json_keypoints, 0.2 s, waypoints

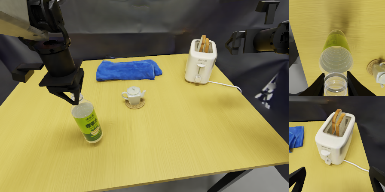R 618 -318 292, 88 -1 -48, -1 -100 0, 89. L 458 224 233, 0 2 -100, 100 -1 0, 31. Base. Head -5 44. Camera 162 55 508, 72 -6 -69, -8 -100 -1
{"right": {"points": [512.7, -317.7, 349.3, 618.3, -263.7, 291.6, 617.7, -373.2, 291.9]}, "left": {"points": [458.7, 222.2, 352.5, 484.0, 223.9, 232.5, 433.0, 224.2, 232.6]}, "base": [0.0, 0.0, 0.000], "head": [-0.086, 0.768]}

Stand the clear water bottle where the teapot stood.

{"right": {"points": [513.0, -318.4, 352.8, 618.4, -264.1, 294.9, 617.8, -373.6, 294.8]}, "left": {"points": [456.3, 253.7, 349.6, 478.8, 254.1, 229.5, 432.9, 254.5, 229.7]}, "base": [-0.8, 0.0, 0.000]}
